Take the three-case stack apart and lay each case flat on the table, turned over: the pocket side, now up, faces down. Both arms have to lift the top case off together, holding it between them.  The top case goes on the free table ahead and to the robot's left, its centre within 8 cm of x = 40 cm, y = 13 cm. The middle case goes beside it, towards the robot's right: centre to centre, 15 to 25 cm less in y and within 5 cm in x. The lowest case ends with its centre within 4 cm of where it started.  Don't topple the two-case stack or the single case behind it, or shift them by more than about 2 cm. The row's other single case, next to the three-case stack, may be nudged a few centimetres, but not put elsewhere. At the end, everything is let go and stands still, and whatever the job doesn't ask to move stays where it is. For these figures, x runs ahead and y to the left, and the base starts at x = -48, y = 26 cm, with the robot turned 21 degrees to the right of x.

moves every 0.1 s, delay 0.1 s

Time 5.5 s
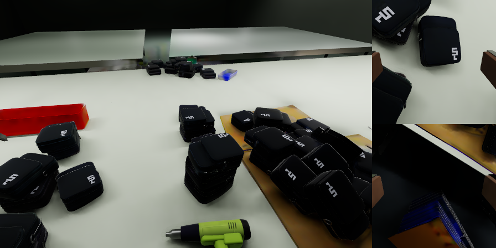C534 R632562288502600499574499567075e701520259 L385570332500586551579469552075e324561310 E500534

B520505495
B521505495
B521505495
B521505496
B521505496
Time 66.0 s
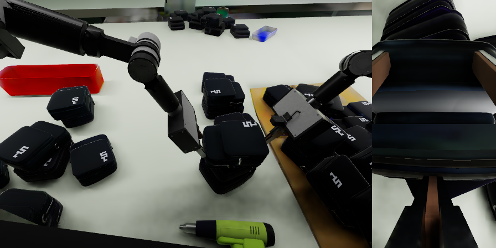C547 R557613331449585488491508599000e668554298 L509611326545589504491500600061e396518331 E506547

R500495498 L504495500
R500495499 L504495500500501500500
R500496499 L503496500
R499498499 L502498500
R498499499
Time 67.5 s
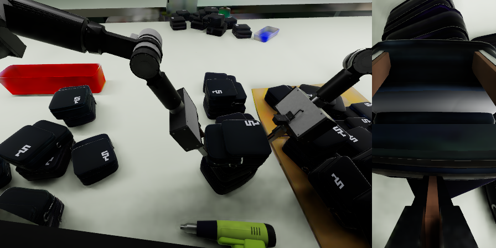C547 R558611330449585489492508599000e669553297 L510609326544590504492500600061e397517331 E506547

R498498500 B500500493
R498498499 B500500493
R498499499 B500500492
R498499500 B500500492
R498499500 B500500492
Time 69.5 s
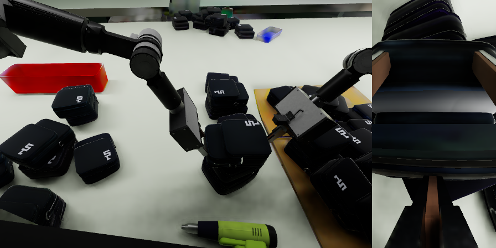C547 R558611330449585489492508599000e669553297 L510609326544590504492500600061e397517331 E506547

R498498500 B500500486
R498499500 B500500486
R498499499 B500500485
R498499499 B500500485
R498499500 B500500485
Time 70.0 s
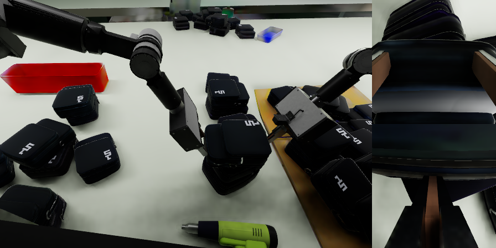C547 R558611330449585489492508599000e669553297 L510609326544590504492500600061e397517331 E506547

R498499500 B500500484
R498499500 B500500484
R498499499 B500500484
R498499499 B500500483
R498499500 B500500483
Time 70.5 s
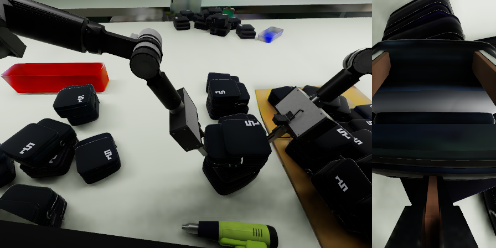C547 R558611330449585489492508599000e669553297 L510609326544590504492500600061e397517331 E506547

R498499500 B500500483
R498499499 B500500482
R498499499 B500500482
R498499500 B500500482
R498499500 B500500481
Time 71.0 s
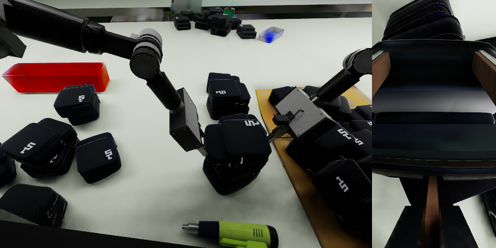C547 R558611330449585489492508599000e669553297 L510609326544590504492500600061e397517331 E506547

R498499499 B500500481
R498499499 B500500481
R498499500 B500500480
R498498500 B500500480
R498498500 B500500480
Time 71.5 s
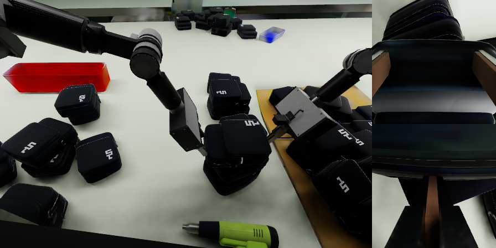C547 R558611330449585489492508599000e669553297 L510609326544590504492500600061e397517331 E506547

R498499499 B500500479
R498499499 B500500479
R498499500 B500500479
R498499500 B500500478
R498499499 B500500478
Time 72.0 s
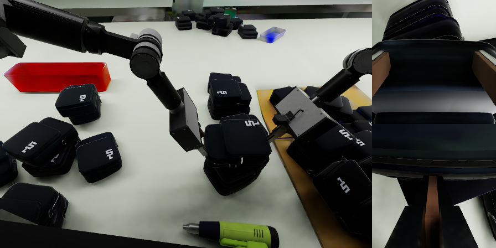C547 R560611334449585490494508599000e671553299 L512609331544590503494500600061e399517337 E506547

R498499499 B500500478
R498499500 B500500477
R499495499 L503495500 B500500477
R499492499 L504492500 B500500477
R500488499500501501500 L504488500 B500500476
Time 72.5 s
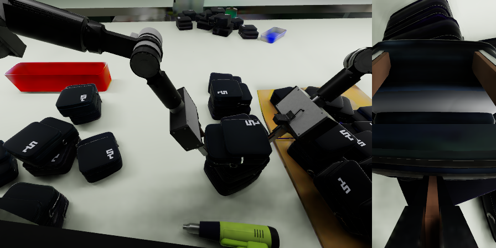C547 R560611334449585490494508599000e671552299 L513608331544590503494500600061e399517337 E506547

R500486498 L505486500500501499500 B500500476
R500488498 L505488500 B500500476
R498491501499501502500 L503489503500501496500 B500500475
R497493503498502504500 L502489505500501494500 B500500475
R497494502499501504500 L501489505500501494500 B500500475
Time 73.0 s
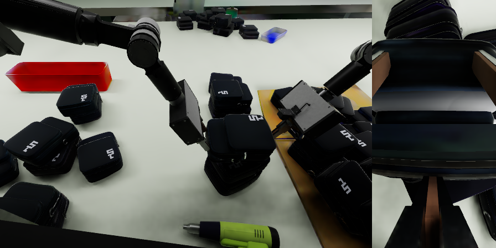C547 R561606334447584490495509600000e672550298 L513603332547588502495500600061e397517337 E506547

R497496501 L501493503500501496500 B500500474
R497496502499501502500 L501494504500501496500 B500500474
R496495502499501503500 L501493505500501496500 B500500474
R496495502499501503500 L501493504501501496500 B500500473
R497495502 L501493504501501496500 B500500473
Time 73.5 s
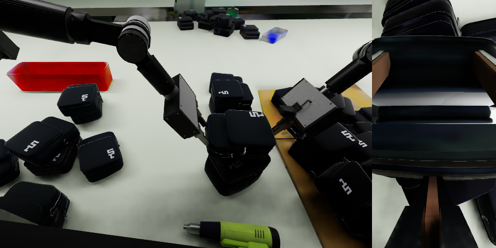C547 R561604335444582490497510599000e673552298 L513599334554584501497500600061e390520339 E506547

R497496502500500502500 L500494503500501497500 B500500472
R496497502500501503500 L501495503500501497500 B500500472
R497497502 L501495503 B500500472
R497496501 L501495503500500498500 B500500472
R497496501499500502500 L501496503500501497500 B500500471
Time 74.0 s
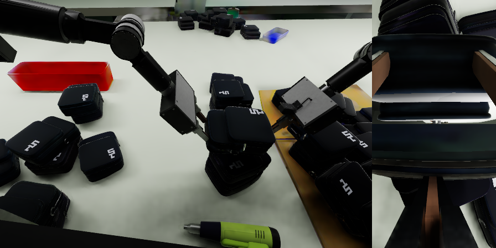C547 R560603337441581491498510599000e673552297 L513596336557582501499500600061e387521340 E506547

R497497501 L500496503 B500500471
R497497501 L500496502500500498500 B500500471
R497497501500501502500 L501497502 B500500470
R497497501 L501497502500501498500 B500500470
R497497500 L501497502 B500500469
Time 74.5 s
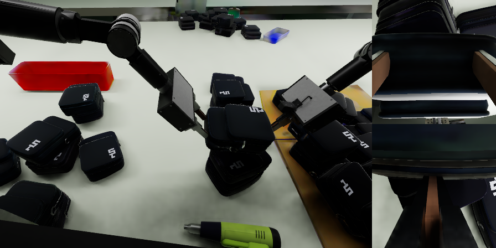C547 R560602337440579491499511599000e673553297 L513595337559580500499500600061e385523340 E506547

R497498500 L501498501 B500500469
R497498500 L501498501 B500500469
R497497501 L501497501500500498500 B500500468
R497497501 L501497501 B500500468
R497497501500500502500 L501498501 B500500468
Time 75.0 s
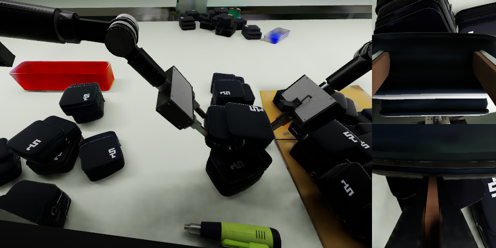C547 R559601338440579491499511599000e673553298 L513594338561579500500500600061e383524341 E506547

R497497500 L501498502500501499500 B500500467
R497497500 L501497502 B500500467
R497497501499500501500 L501497501500500498500 B500500467
R497497501 L500497501 B500500466
R497498501500501502500 L500498502 B500500466
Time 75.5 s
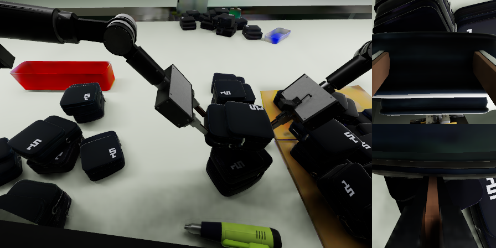C547 R559601338439578490499511599000e673553298 L513593339562578500501500600061e382525341 E506547

R497498500 L501498501 B500500466
R498498499 B500500465
R498498499 B500500465
R498498500 B500500465
R498498500 B500500464
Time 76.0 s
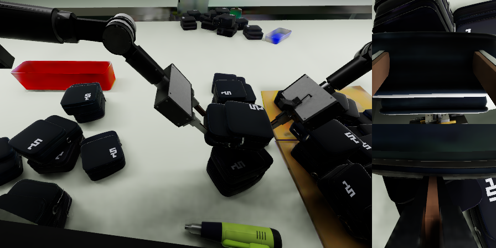C547 R559601338438578491500511599000e673554297 L513593339562578500501500600061e382525341 E506547

R498498500 B500500464
R498498500 B500500464
R498498499 B500500463
R497498499 B500500463
R497498500 B500500463
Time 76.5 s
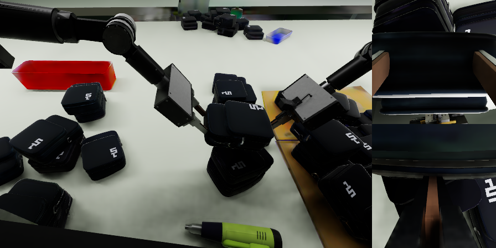C547 R561605342438578490498511599000e676558303 L515597342562578501499500600061e384529342 E506547

R498498500 B500500462
R498498499 B500500462
R498498499 B500500462
R498498500 B500500461
R498498500 B500500461
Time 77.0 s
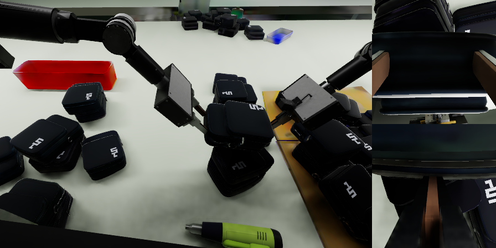C547 R561605342438578490498511599000e676558303 L515597342562578501499500600061e384530342 E506547

R498498500 B500500460
R497497501 L501496503500501497500 B500500460
R496495503499501502500 L502493506500502495500 B500500460
R496493504499502504500 L502492508500502495500 B500500460
R496493505499502504500 L502491509500502495500 B500500459
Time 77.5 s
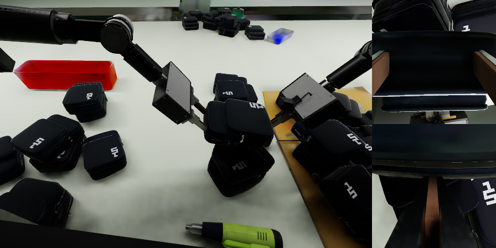C547 R561604343437577490499512599000e676558303 L515595343566576500501500600061e382533342 E506547

R496493505499502504500 L501490509500502494500 B500500459
R496495503500501503500 L501494505500501496500 B500500458
R496496503500501502500 L501495505499501497500 B500500458
R496495503500501503500 L501493506499502497500 B500500458
R496494503500501503500 L501494506500502496500 B500500457
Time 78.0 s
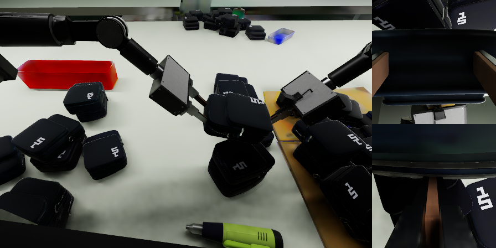C547 R561602345433574491501513599000e677559302 L515591347571570497504500600061e378538344 E506547

R497495503499501503500 L501495505500501496500 B500500457
R497495503 L501496504 B500500457
R497496503500501502500 L501496504500501498500 B500500457
R497496502 L501495504500502497500 B500500456
R497496502500501502500 L501496504500501497500 B500500456
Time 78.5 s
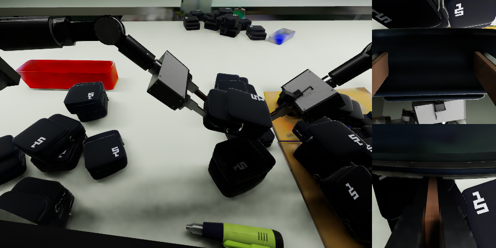C547 R560601347431572492503513599000e677560302 L516588350575567495506500600061e376543344 E506547

R497495502 L501497504500501498500 B500500455
R497496501499501502500 L501497503 B500500455
R497496501 L501497502499501498500 B500500455
R497496501500501502500 L501497502 B500500454
R497496501 L501498502500501498500 B500500454
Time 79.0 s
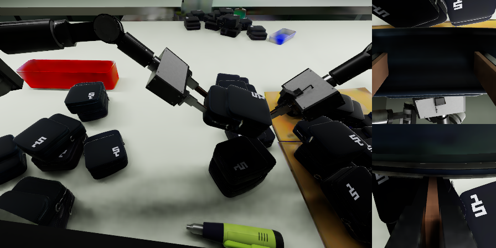C547 R560600348429570493504514599000e678561302 L516587352577564494508500600061e375546345 E506547

R498497501 L501498502 B500500454
R497497501 B500500453
R497497501500501502500 L500499501 B500500453
R497497501 L501498501 B500500453
R498497500 L501498501500500499500 B500500452
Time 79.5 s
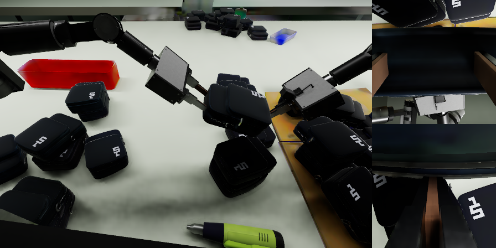C547 R560599349428569494505514599000e678561302 L516586353578563493509500600061e374548345 E506547

R498496500 L501499501500501498500 B500500452
R498496501 L501499502 B500500452
R497497501499501502500 L501499502 B500500451
R497497501 L501498501500500499500 B500500451
R498497500 L500498501 B500500450
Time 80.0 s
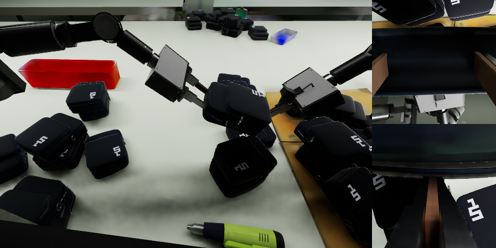C547 R560599349427569494506514599000e678561301 L516585354579561493509500600061e374549345 E506547

R498496500 L500499501500501499500 B500500450
R497496501 L501499501 B500500450
R497497501 B500500449
R498498500 B500500449
R498498499 B500500449
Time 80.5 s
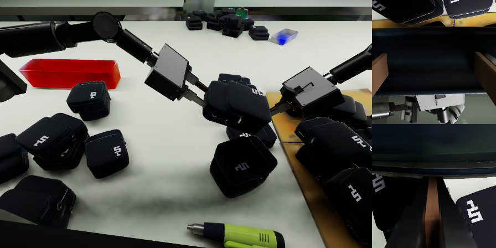C547 R559598350427568494506515599000e678561302 L516584354579560492510500599061e374550345 E506547

R498497499 B500500449
R498497500 B500500448
R498498500 B500500448
R498498500 B500500447
R498498500 B500500447
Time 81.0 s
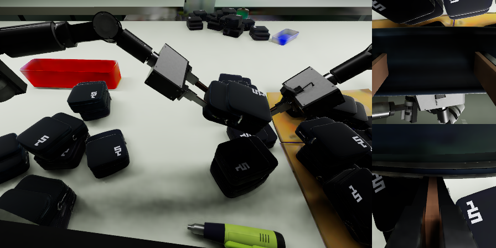C547 R560598350427568494506515599000e678561302 L516584354579560492510500599061e374550346 E506547

R498497500 B500500447
R497497499 B500500446
R497498499 B500500446
R498498500 B500500446
R498498500 B500500445
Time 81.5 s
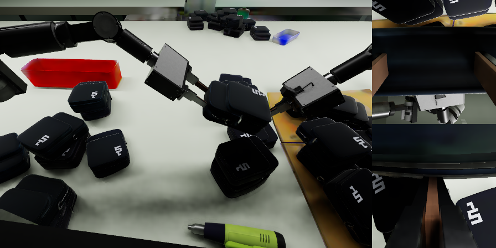C547 R560598349427568494506515599000e678561302 L516584354579560492510500599061e374550346 E506547

R498498500 B500500445
R498498500 B500500445
R498497500 B500500444
R498497500 B500500444
R497496502500501502500 L501497503499501497500 B500500444
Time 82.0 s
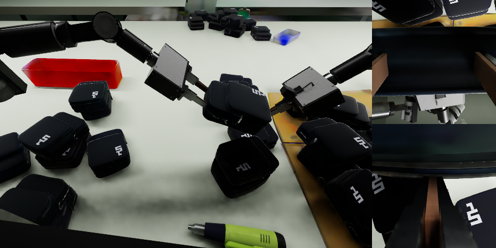C547 R560598350427568494506515599000e678561302 L516584354579560492510500599061e374550346 E506547

R496494504500502504500 L501493507499502495500 B500500443
R495493504500502504500 L501493507499502495500 B500500443
R495493504500501503500 L501493507499502496500 B500500443
R496493504500501503500 L501494506499502496500 B500500442
R496494504500502503500 L502494505500502496500 B500500442
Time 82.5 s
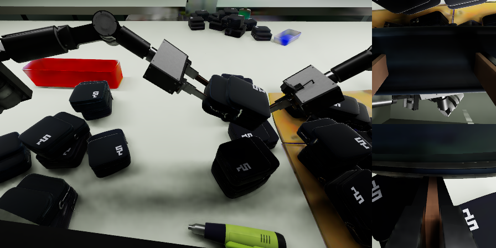C547 R559596352424565496508515598000e679562301 L516580358584554488513500599061e373556346 E506547

R496495503500501503500 L501496504500501497500 B500500442
R496495502499501503500 L501496503500501497500 B500500441
R497494502 L502496503500502497500 B500500441
R497494501500501502500 L502496503499502498500 B500500441
R497495501500501503500 L502497503499501498500 B500500440
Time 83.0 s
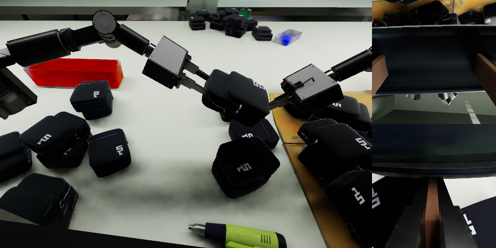C547 R558595353422562498510516598000e679563301 L517577360586548486516500599061e373561346 E506547

R497495501 L501497502500501498500 B500500440
R497495501500501502500 L501498502500501498500 B500500439
R497496501 L501498502500501498500 B500500439
R497496501 L501498502 B500500439
R497496501500501502500 L502498501500501498500 B500500439
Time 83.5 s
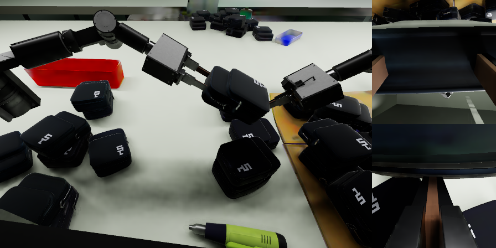C547 R558594354420561499511516598000e679564300 L517575361588545484518500598061e374563347 E506547

R498496501 L501499500 B500500438
R498496500 L501500500 B500500438
R498496500 L502499501500500499500 B500500438
R498496500500500502500 L502499501 B500500437
R498496500 L502499501500501499500 B500500437
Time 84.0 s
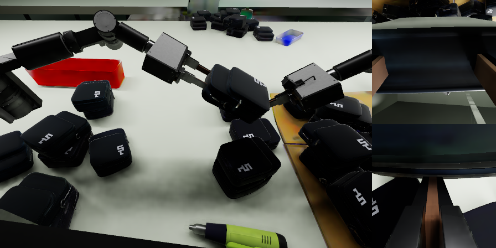C547 R558593354420560500512516598000e680564300 L517574362589543484518500598061e374564347 E506547

R498497500 L502499501 B500500436
R498497500500501502500 L502499500500501499500 B500500436
R498496501 L502499500 B500500436
R498496500 L502499501500501498500 B500500435
R498496500 L502499501 B500500435
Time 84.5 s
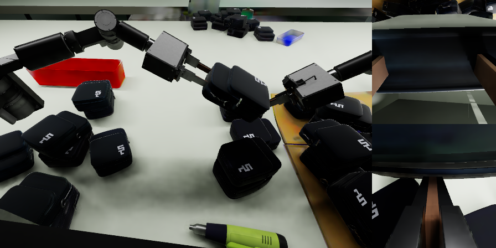C547 R558592355419558501513517598000e680565300 L518573363589542482519500598061e375566347 E506547

R498496500 L502500500 B500500435
R498496500500501502500 L502499500499501499500 B500500435
R497497500 L502500500 B500500434
R498498500 L502501500 B500500434
R498497500 L502501499 B500500433
